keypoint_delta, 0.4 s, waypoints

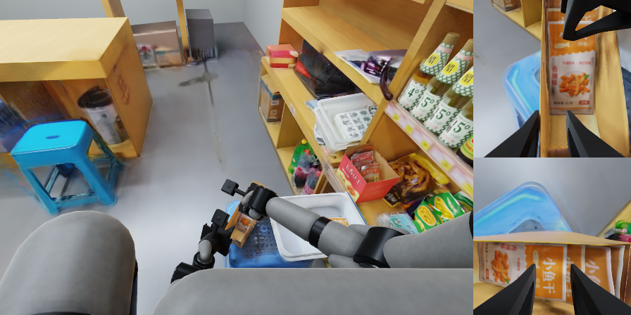R 44 702 462, -11 87 49, 47 -39 80, 31. L -27 739 389, 49 45 75, 84 -1 -54, 24. Base. Camera 805, 0 72 70, 100 0 0

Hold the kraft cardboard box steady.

R500502503503499504499503497 L493500505491501505504501495 B500500500
